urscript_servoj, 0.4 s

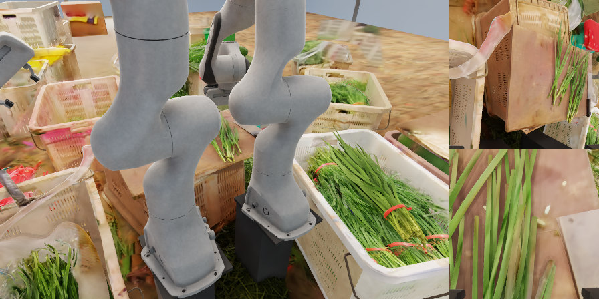R joints -15 15 -1 -141 1 156 41, 461 -278 90, 0 1 -100, -21 -98 -1, 78. L joints 3 -8 40 -125 -22 96 88, 366 393 344, 5 -57 -82, 8 -82 57, 78. Camera -476 284 603, 72 -42 -55, -50 -86 0
servoj([-0.2552, 0.2646, -0.0141, -2.4671, 0.0163, 2.7289, 0.7130]) # right
rq_move(0) # right
servoj([0.0466, -0.1457, 0.7053, -2.1730, -0.3813, 1.6671, 1.5409]) # left
rq_move(0) # left

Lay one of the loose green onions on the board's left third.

servoj([0.0518, 0.3112, -0.0030, -2.4086, 0.0053, 2.7157, 0.9868]) # right
rq_move(1) # right
